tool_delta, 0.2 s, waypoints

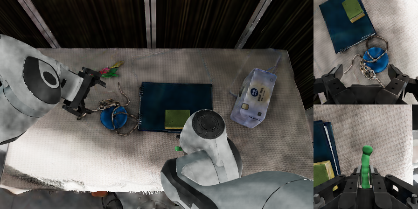R 113 777 137, 0 100 1, -17 1 -99, 14. L -188 657 281, 41 91 7, -43 26 -87, 85. Camera 851, 1 93 37, 100 -1 0

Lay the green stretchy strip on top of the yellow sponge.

R488466492499500495486 L500500500500500500501
